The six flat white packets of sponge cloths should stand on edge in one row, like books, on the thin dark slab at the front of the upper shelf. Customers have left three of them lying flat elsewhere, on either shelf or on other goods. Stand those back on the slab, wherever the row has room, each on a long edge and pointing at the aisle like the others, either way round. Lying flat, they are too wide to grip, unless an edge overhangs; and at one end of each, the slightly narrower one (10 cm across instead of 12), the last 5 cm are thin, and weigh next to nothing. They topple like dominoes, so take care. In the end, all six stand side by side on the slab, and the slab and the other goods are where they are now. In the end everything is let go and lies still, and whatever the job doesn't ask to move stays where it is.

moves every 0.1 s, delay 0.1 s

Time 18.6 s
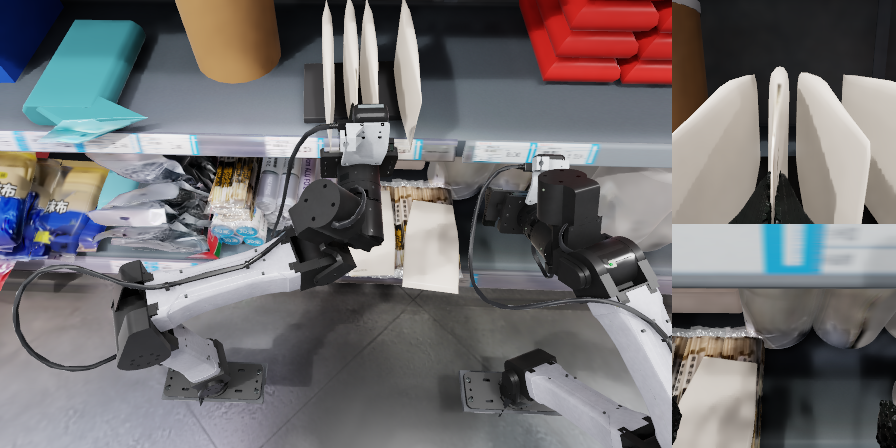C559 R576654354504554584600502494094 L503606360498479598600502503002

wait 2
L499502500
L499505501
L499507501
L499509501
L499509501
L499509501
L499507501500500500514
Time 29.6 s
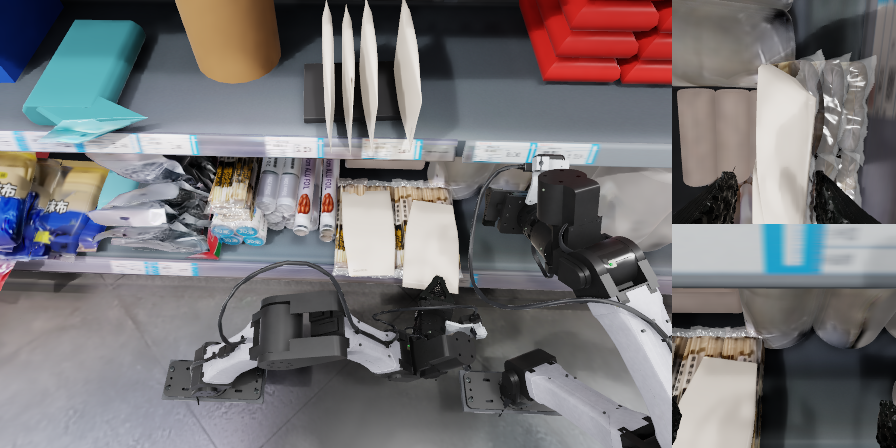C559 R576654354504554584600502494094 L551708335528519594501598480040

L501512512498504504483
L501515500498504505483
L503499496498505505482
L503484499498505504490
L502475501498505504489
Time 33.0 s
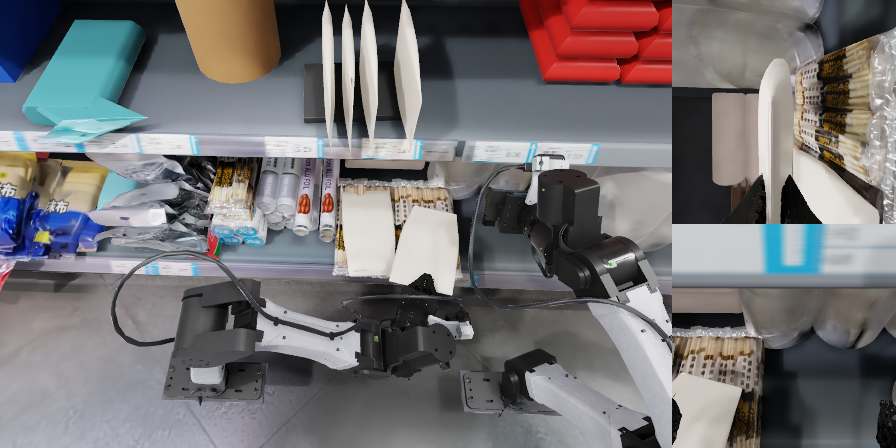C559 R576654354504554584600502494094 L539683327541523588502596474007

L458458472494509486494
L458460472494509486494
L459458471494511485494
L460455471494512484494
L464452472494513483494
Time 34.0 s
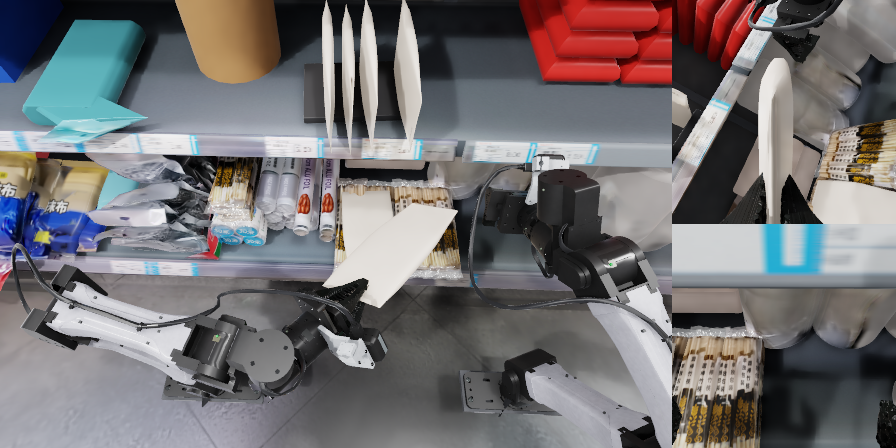C559 R576654354504554584600502494094 L508640306574505567536582455007

L476424483498515480494
L474422486498515480494
L472423491499513480494
L471423494499511479494
L468426500499508479494
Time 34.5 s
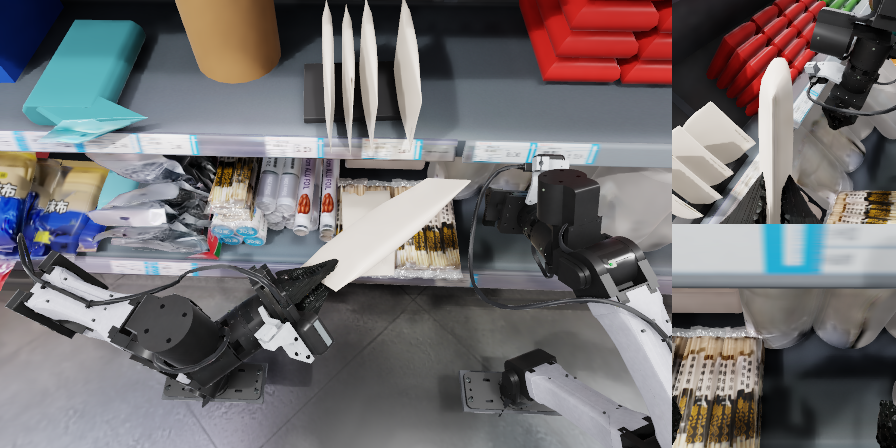C559 R576654354504554584600502494094 L496610302583486554548568445007

L466425504498506478494
L462424513496502476494
L459424519495498474494
L460433526493493473494
L465444530492489475494
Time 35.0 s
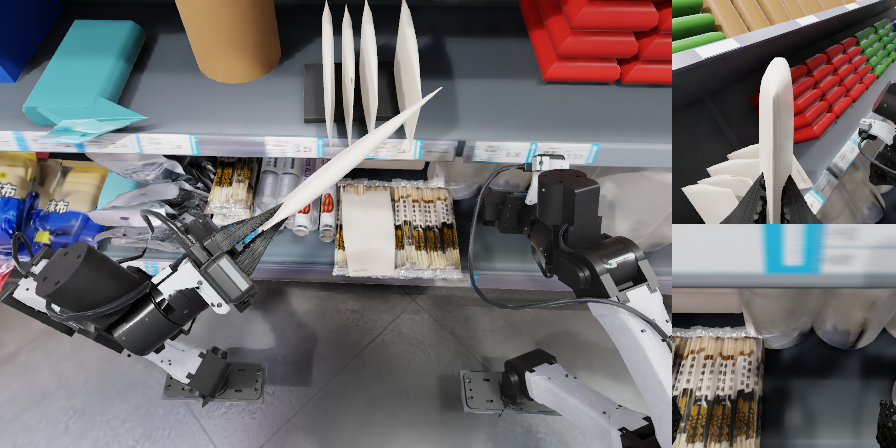C559 R576654354504554584600502494094 L483587307577469556563551442007

L475463531491487478494
L484478529491486481494
L494495530490486484494
L499504531490486485494
L503512534490486488494
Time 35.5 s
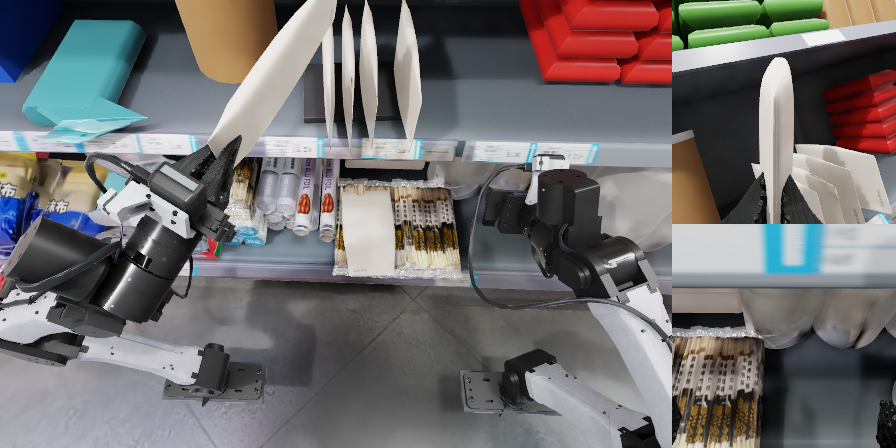C559 R576654354504554584600502494094 L471578324548464580587527460007

L507518535490486490494
L511516526492491493494
L514516528491492494494
L511516533490489493494
L510518541489486493494
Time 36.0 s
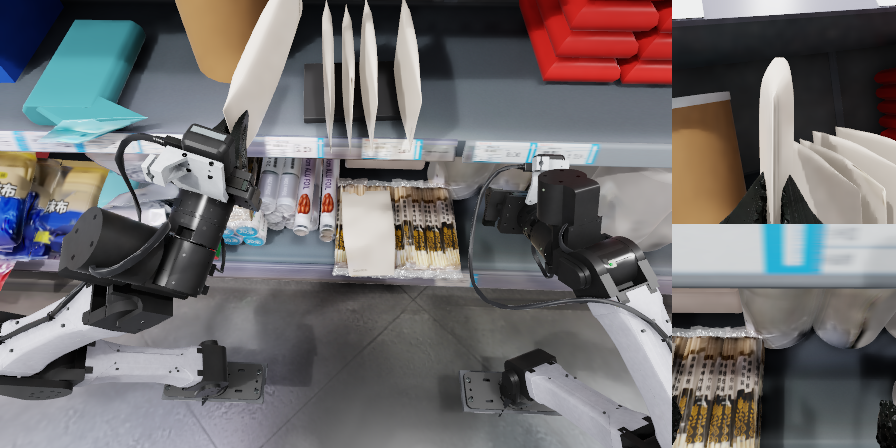C559 R576654354504554584600502494094 L471583335530469590595516474007

L513517541489487493494
L509510528492492493494
L507507523493494493494
L505505521494494493494
L502502521495493492494
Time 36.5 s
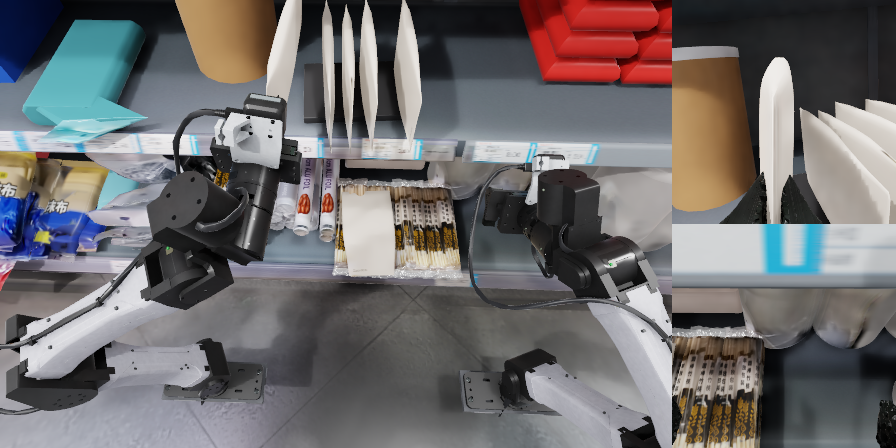C559 R576654354504554584600502494094 L477591349514479597599511488007

L506503520495494494494
L507503517496495495494
L505501515497496496494
L503500512498496496494
L502498511498497496494
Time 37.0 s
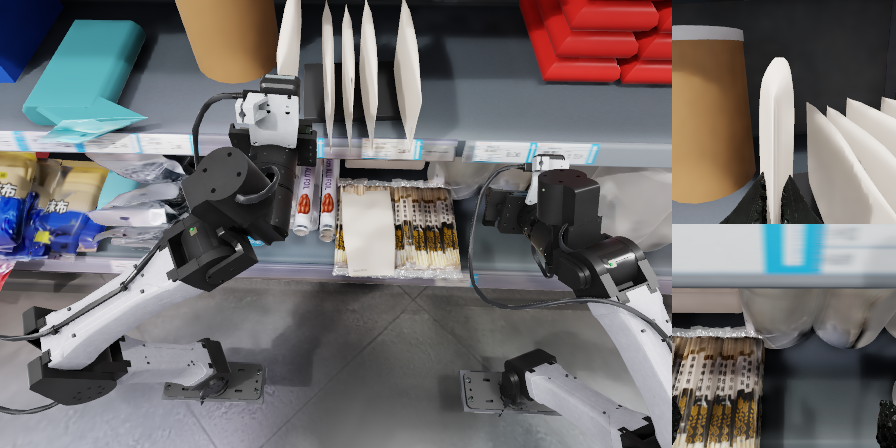C559 R576654354504554584600502494094 L480593356507484598600507494007

L502497510498497496494
L502497510498497496494
L503499510498497496494
L503499508498497497494
L501499506499498498494
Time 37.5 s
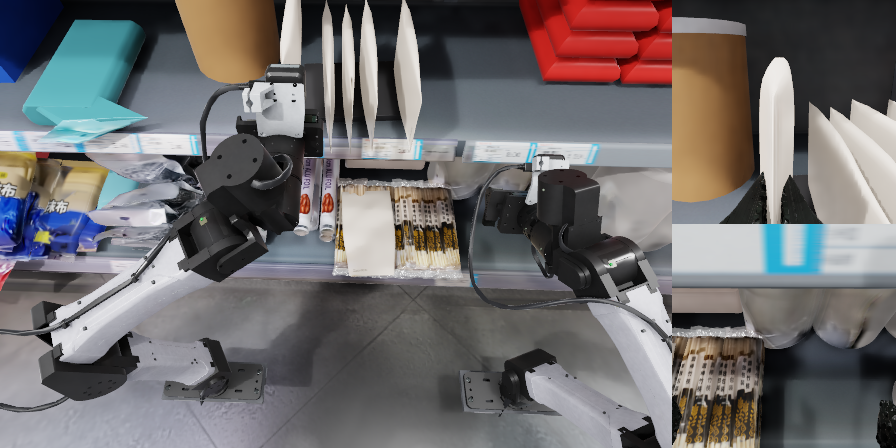C559 R576654354504554584600502494094 L482593359504486599600503497007

L500498504
L499497503
L499497502
L499497502
L500498502
L500499502
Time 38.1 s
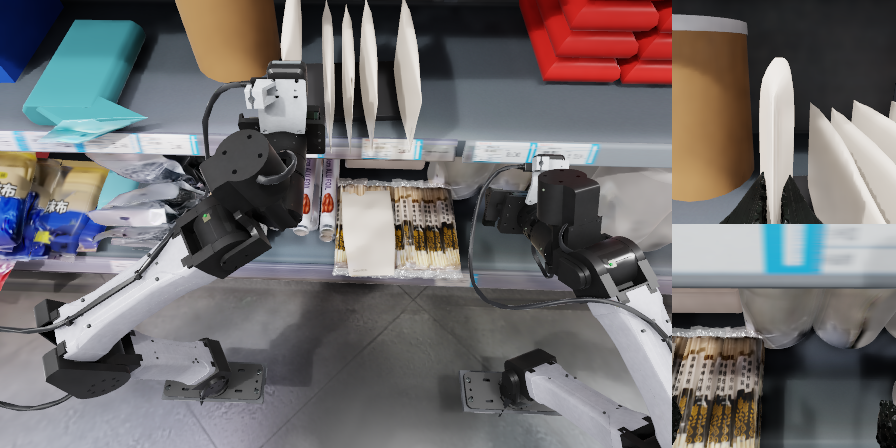C559 R576654354504554584600502494094 L481592360503486599600502498007

hold
hold
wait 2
L505504503501502498494
L509509506502503496494
L511515509501503497494
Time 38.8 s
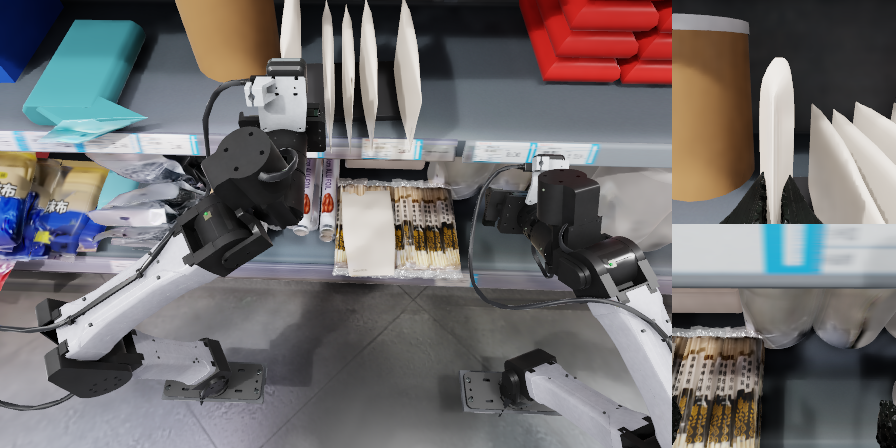C559 R576654354504554584600502494094 L481592361502486599600501499007

L515521510501504498494
L514520509501504499494
L513517508501504499494
L511513507501504499494
L510508505501504498494
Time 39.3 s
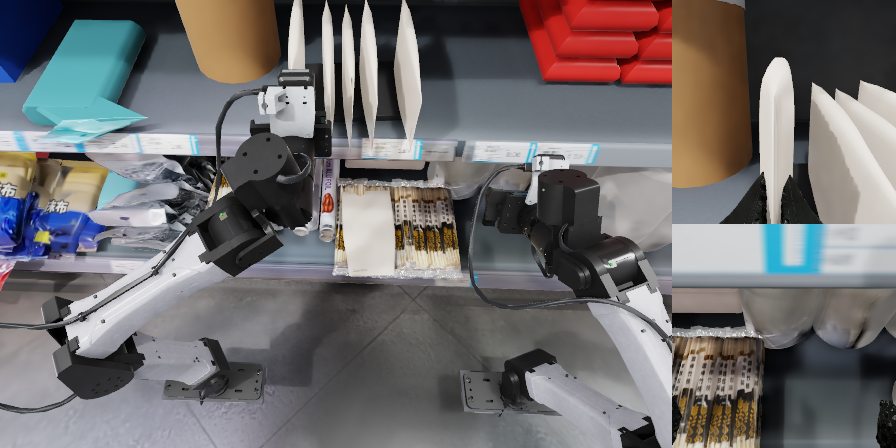C559 R576654354504554584600502494094 L483600364500489599600502500007

L510508504501504498494
L510509504501504499494
L510511505501503500494
L510512505501503500494
L510512505501503500494
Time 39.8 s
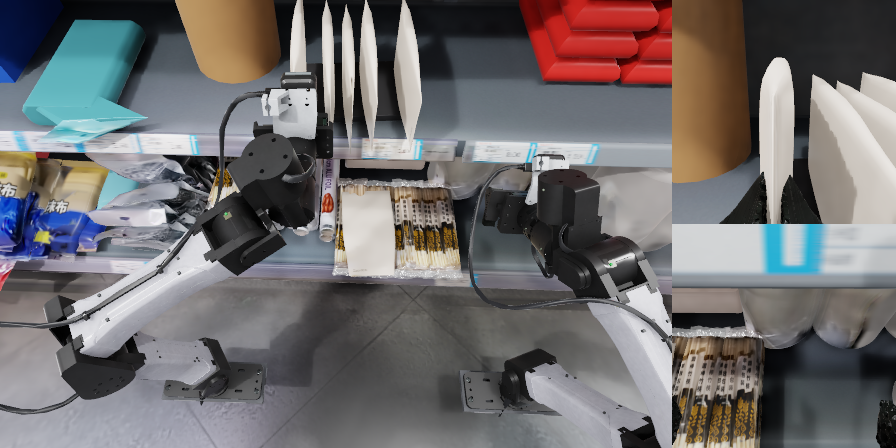C559 R576654354504554584600502494094 L483602365500490599600502500007

L509509504501503499494
L508505502501503499494
L508503501502504498494
L508502501502504499494
L508502501502504499494
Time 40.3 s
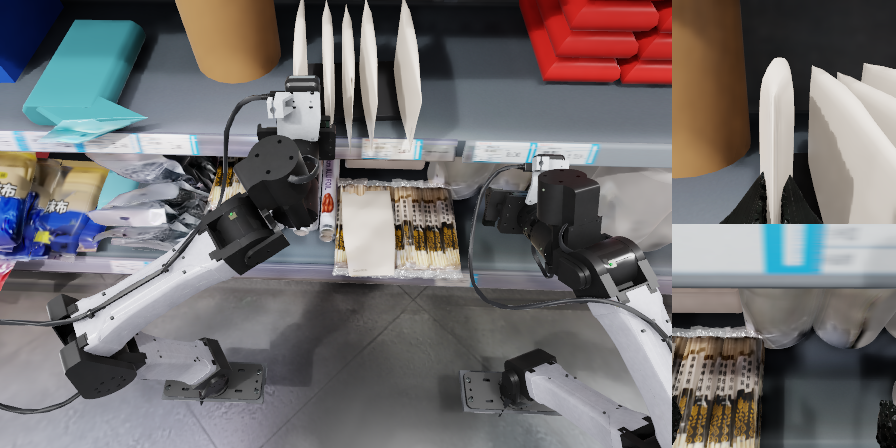C559 R576654354504554584600502494094 L484604366500490600600503501007

L508502501502504499494
L506502501501503499494
L504501500
hold
hold
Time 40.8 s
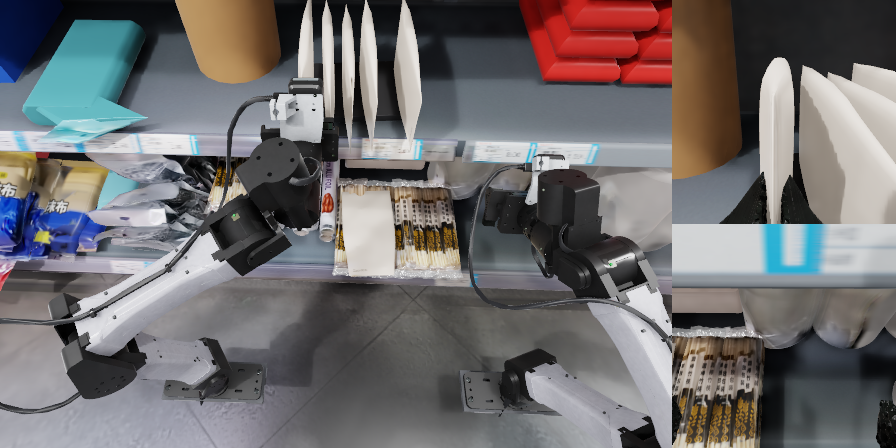C559 R576654354504554584600502494094 L486605366503489599600502498007

hold
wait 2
L500503501
L500506503
L500509504
L500509505
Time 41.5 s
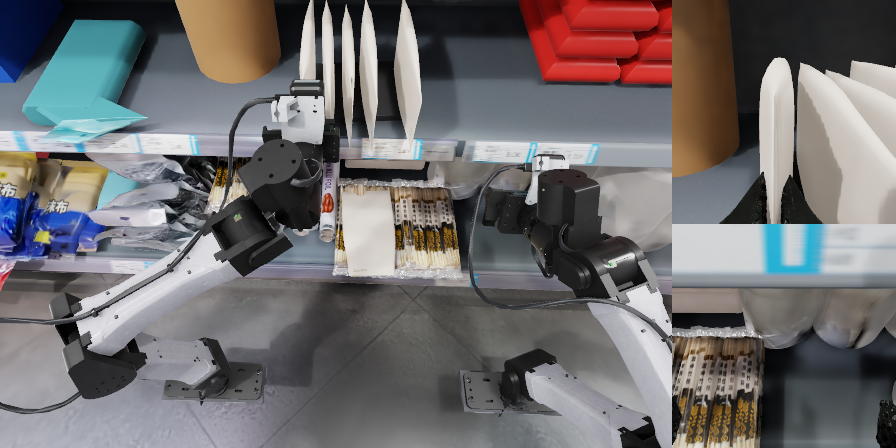C559 R576654354504554584600502494094 L486606367503489599600502497007

L500505503
hold
L499501501500500500521
L499501500500500500521
L499501500500500500515
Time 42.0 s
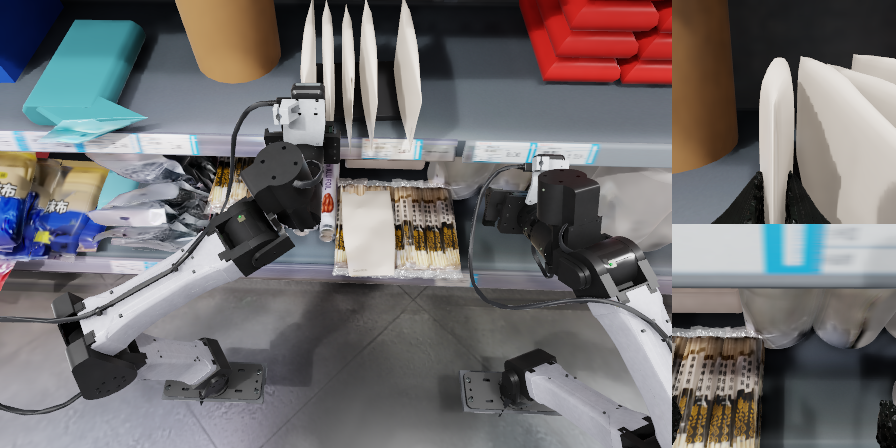C559 R576654354504554584600502494094 L486608368503489599600501497019

hold
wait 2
L498500496
L498499492500502500500
L497499483501504499500
L495496475502506498500
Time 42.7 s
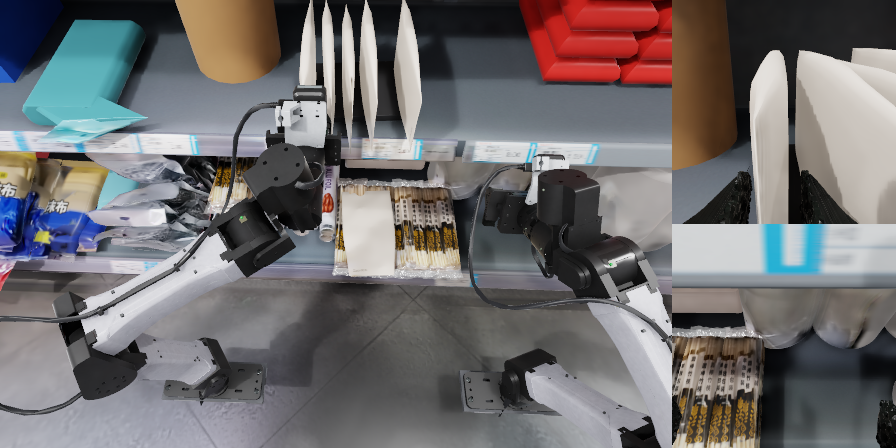C559 R576654354504554584600502494094 L486609368503490599600502497027

L495493467503509496500
L496491466503510495500
L497492470502509496500
L499495480502506497500
L500498484501505498500
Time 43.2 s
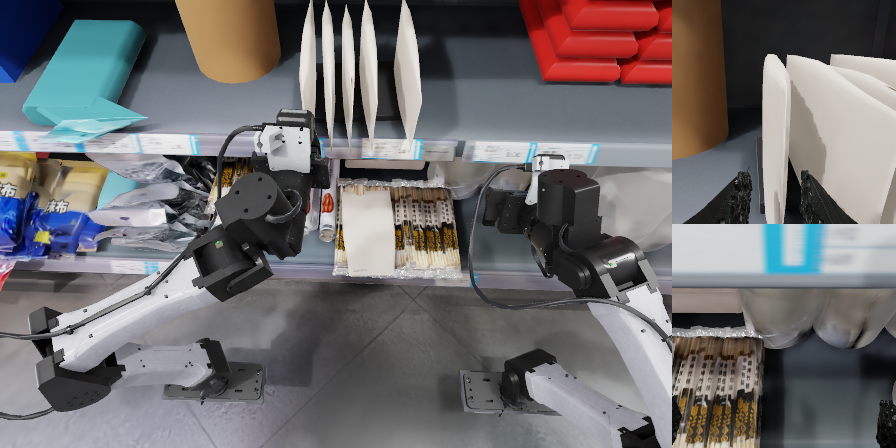C559 R576654354504554584600502494094 L485608357513487598599498487027

L501500486501505499500
L500498484501505499500
L498495484501505498500
L497494485501504498500
L498496487501504499500
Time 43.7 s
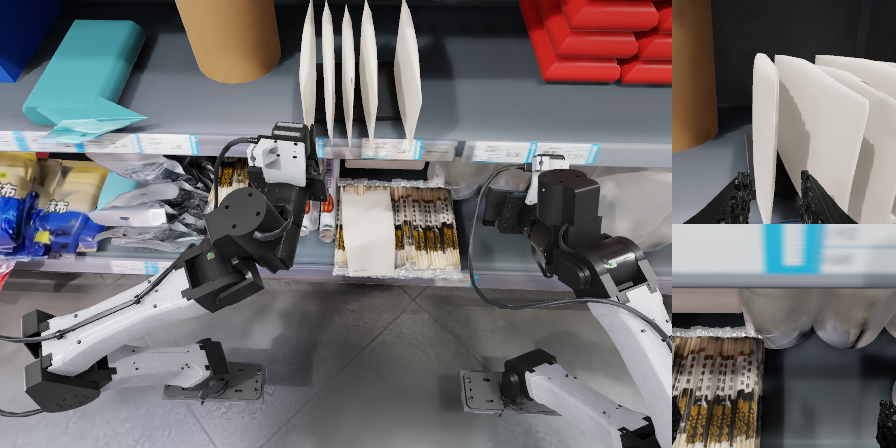C559 R576654354504554584600502494094 L485608353518486597598497481027

L498499487501504499500
L499499489500503500500
L498498491
L498497494
L497497496
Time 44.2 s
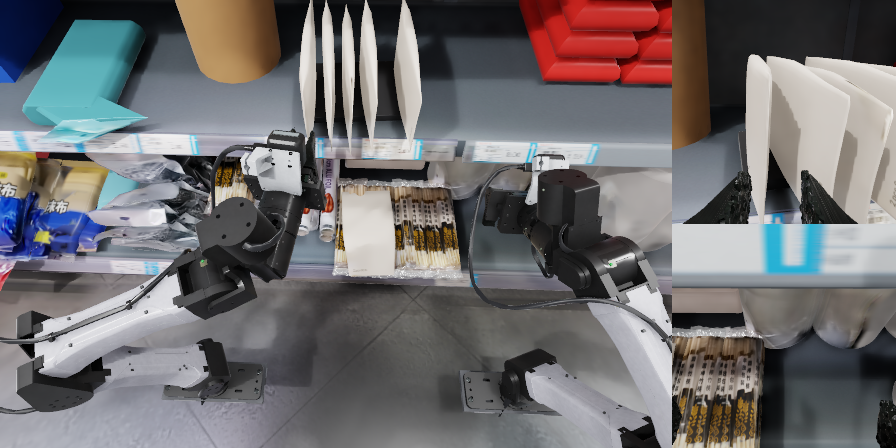C559 R576654354504554584600502494094 L486608350522485596597496477027

L497497496
L497497496
L497497496
L496498498
L497499499
L498501500
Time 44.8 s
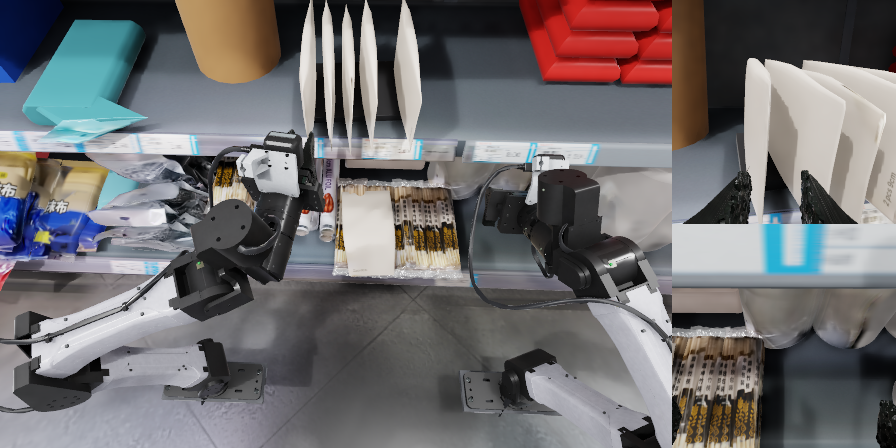C559 R576654354504554584600502494094 L485608348523484596597495476027

hold
hold
hold
hold
hold
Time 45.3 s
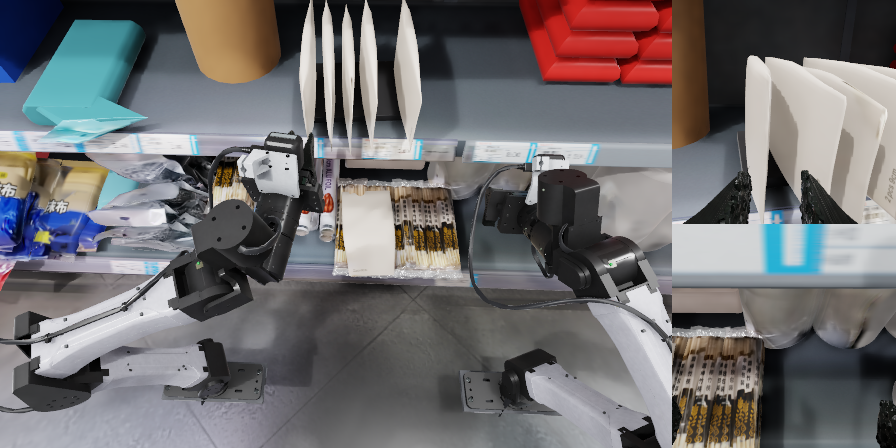C559 R576654354504554584600502494094 L485608348523485596597496476027

hold
hold
R493504497502497495495 L491509494497501503500
R487508494504494490495 L482520489493502506500
R485510493505493487500 L477527486491502507500
R489508495507494485495 L469529492488499507511
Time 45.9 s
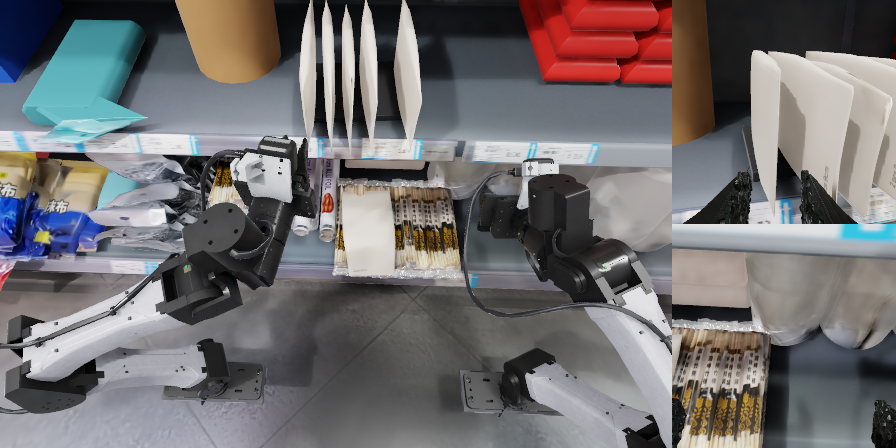C559 R572656352501555584600498500090 L481609346524488596597498475027

R491504498509496485495 L467533499486496509511
R490504499510496485500 L465533504483495511506
R494501500509498488500 L472525504486496508500
R494500501509498488495 L469517502488496504507
R492500502510498487495 L469514500489496502507
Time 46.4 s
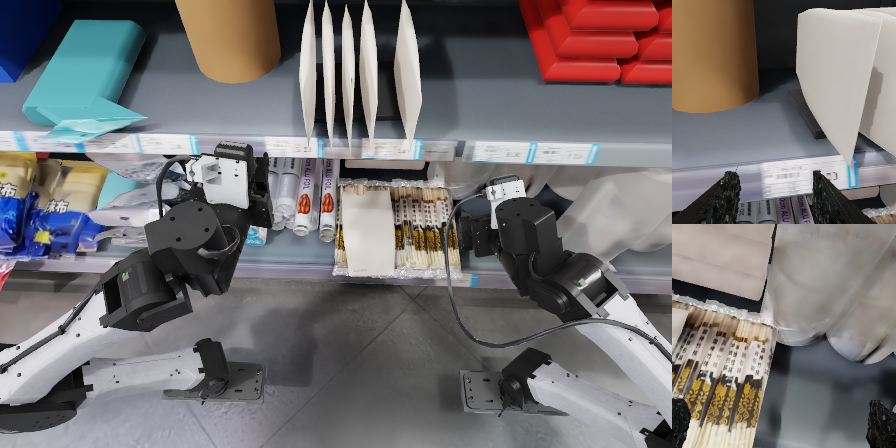C559 R565661350500550586598481511084 L466615345518503598598503482039

R488503501510496485500 L463509501489494501500
R493501501509498488500 L474507500491496499500
R492501502509499488494 L474510496492497499506
R488503502509498486494 L473514492492497499506
R484508501508496484500 L467512491492495498500
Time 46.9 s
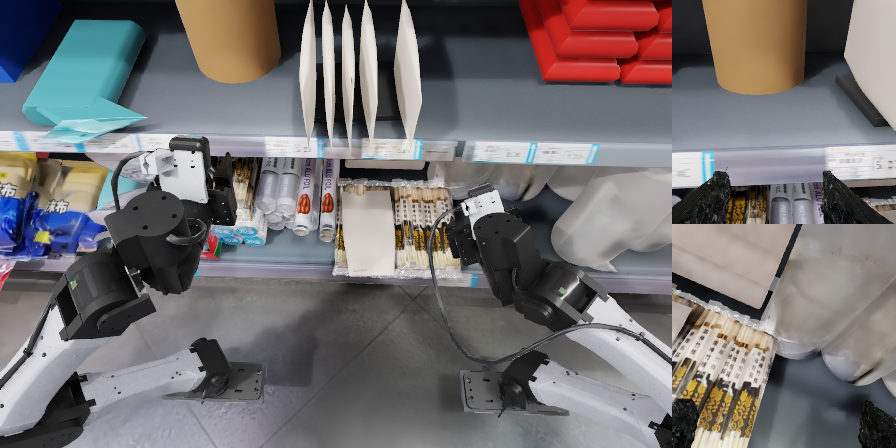C559 R559663349500543590592466517076 L451615345508511599600502491048

R478514500509495481495 L479509493494497498500
R474516500510494478495 L493508496496500498500
R470519497510493476492 L504509500496503499500
R470517496511493477494 L506507502497503498500
R471515494512493478492 L506505502498502498500
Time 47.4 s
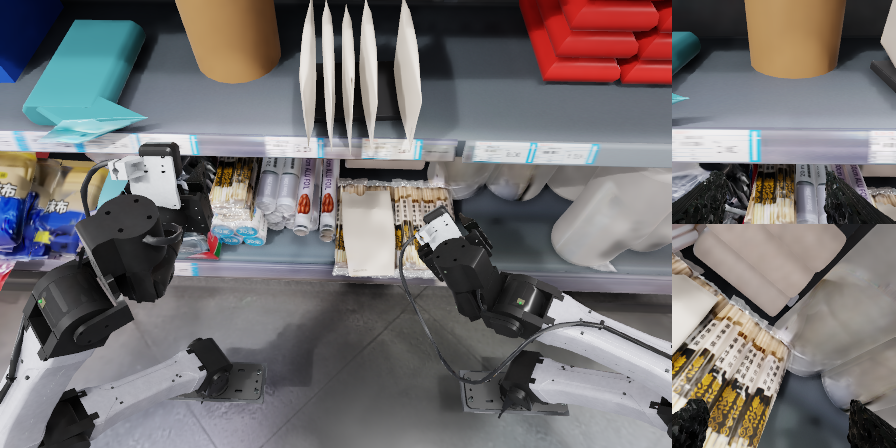C559 R547672347497538593577442526066 L443617342503516599600503497050

R472515492512493478495 L505503502499501497500
R472515491511493477492 L504502502
R472515490511493477494 L503502502
R472516489511493478492 L503502502
R473518487511493477495 L503502502
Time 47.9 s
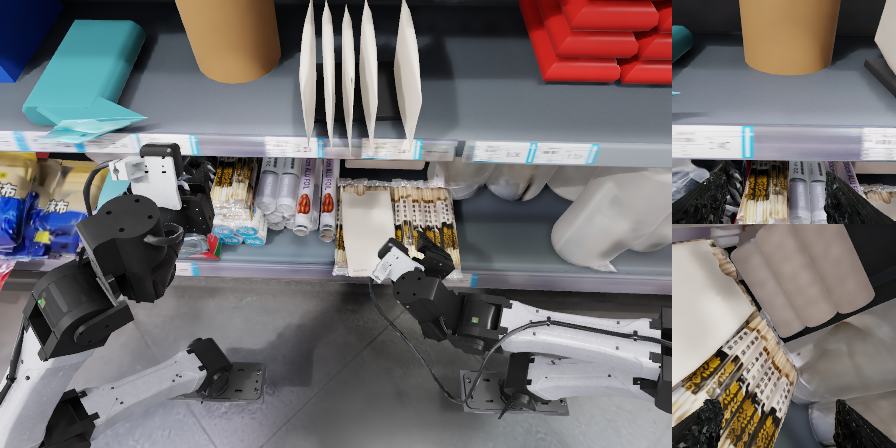C559 R532681343491530595552420530053 L444617342504517598600500496050

R474519486511493477492 L503502502
R474519486511492477494 L502502502
R477518486510493479492 L502502502
R481516488509494482495 L502502502
R485513490508496485500 L501501502
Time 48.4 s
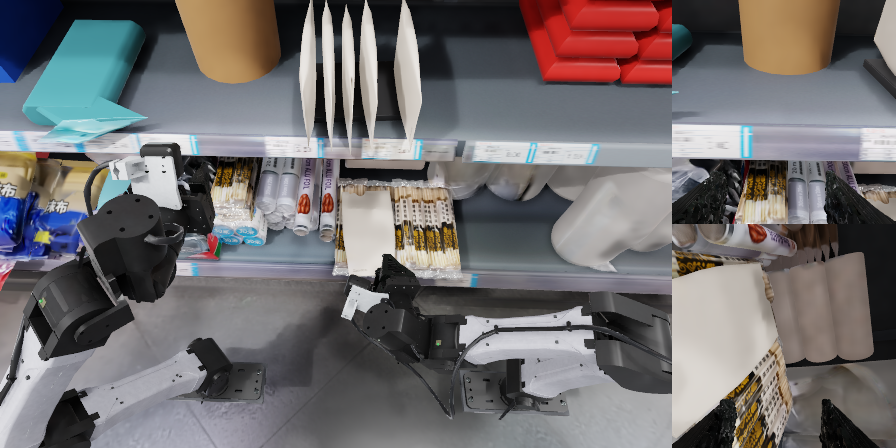C559 R518691336484525596519406528040 L444617342505517598600500495050

R493508494506498490500
R496508495505499491494
R497507496505499492494
R496510495504499492500
R497510495504500492500
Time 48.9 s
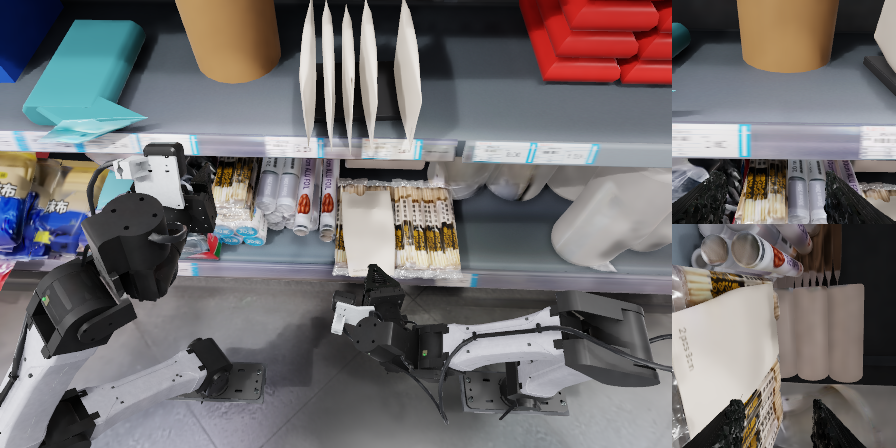C559 R513693334481523595509404525034 L444618343504518598600500495050

R499509496504500493500
R499508496504500493500
R499507497503500494500
R499507496503500494500
R500506498503501495500
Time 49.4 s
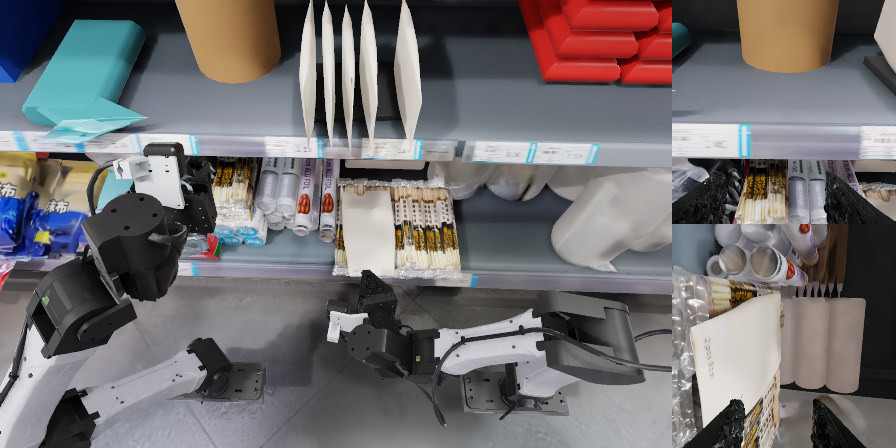C559 R511696332479522595502403523034 L444618343504518598600500495050

R501503499503501496500
R503502500503502497500
R503500500502502498500
R504501500502502498500
R504501500502502498500
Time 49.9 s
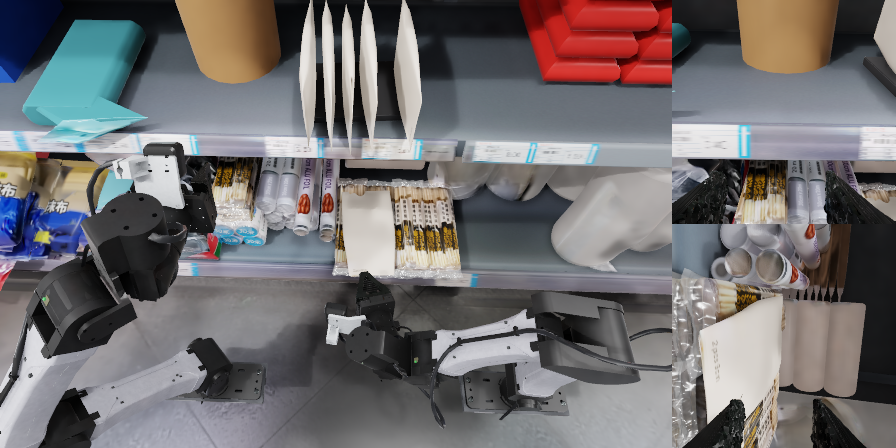C559 R510697332479522595499403522034 L444618343505518598600500495050

R503502500502502498500
R503502499
R502501500
hold
hold
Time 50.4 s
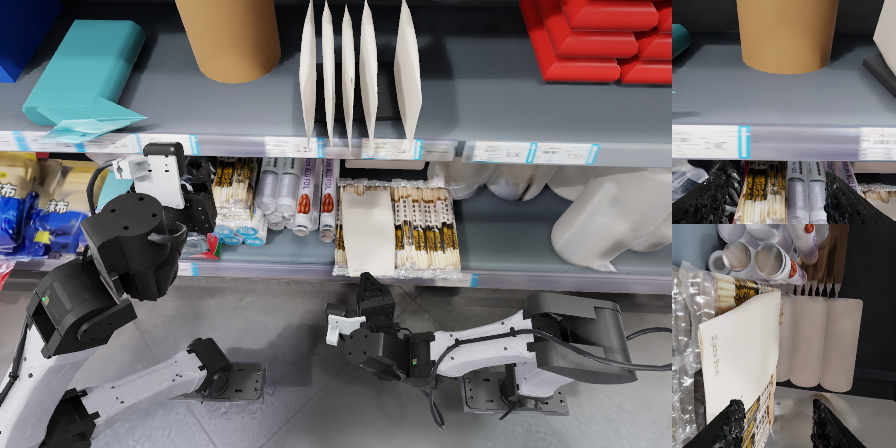C559 R511697332481521596498402521034 L444617343505517598600500495050

hold
hold
R498512506499499503500
R496523511499498506500
R497536514499497503500
R496539515498496500500
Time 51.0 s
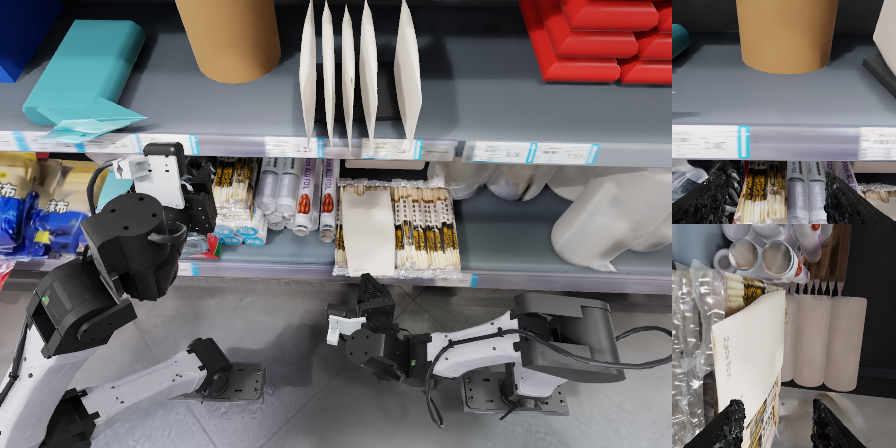C559 R511702333482520596498402520034 L444617343505517598600500495050

R493524516498495501500
R490510518498495503500
R488499520498495505500
R488498522499495505500
R488498522499496504500
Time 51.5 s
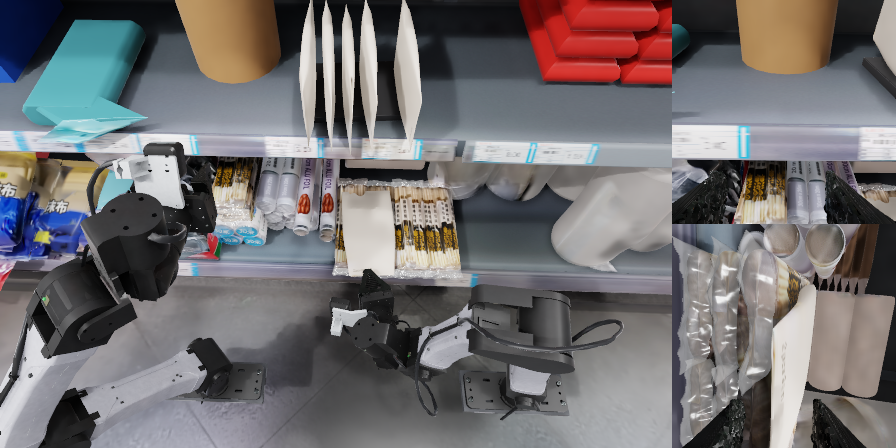C559 R513711341483521596496402521034 L444617343505517598600500495050

R488497523499497504500
R488497515499497505495
R486498506499496505495
R486504499499495502492
R488509496498495499492
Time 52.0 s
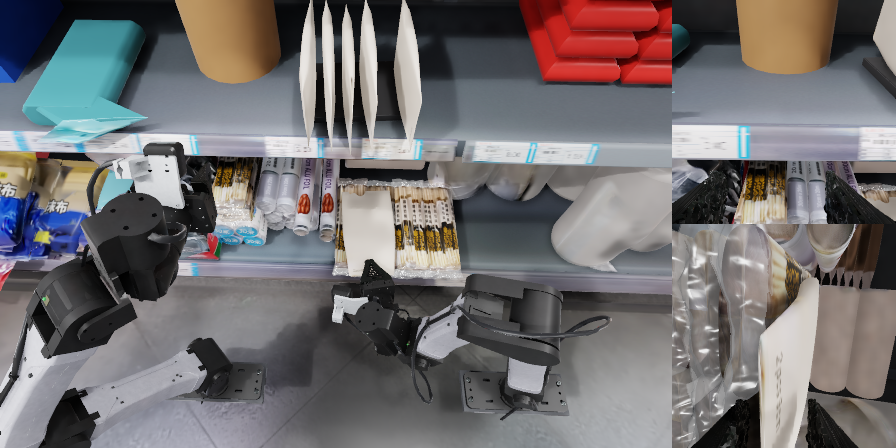C559 R514712346485521597497402521028 L444617343505517598600500495050

R489496499498496499492
R489481500498496500492
R490473502498496500492
R491468504497496500492
R491468502498497501494
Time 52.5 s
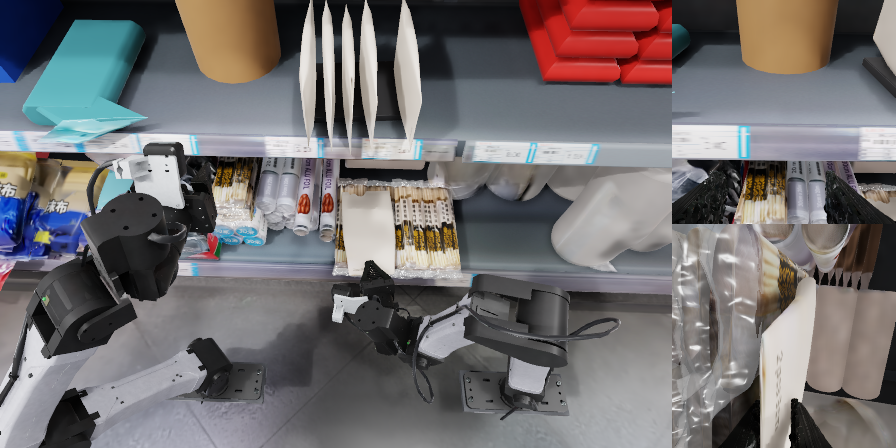C559 R514709346485521596495402521013 L444617343505517598600500495050

R490469498499497501495
R490469492499497502495
R490468488499497502495
R491476489499497501500
R494483494
